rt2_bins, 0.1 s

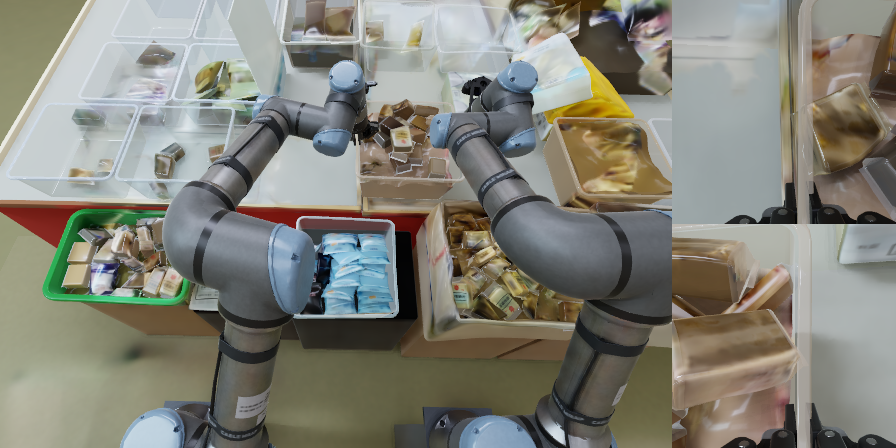R 782 -353 172, 27 13 -95, 0 -99 -14, 11. L 774 -64 173, 28 -14 -95, 0 -99 14, 11. Camera 37 -8 999, 48 0 -88, 2 -100 1

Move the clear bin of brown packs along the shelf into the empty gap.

0 128 123 127 128 128 128 255 128 123 127 128 128 128 255
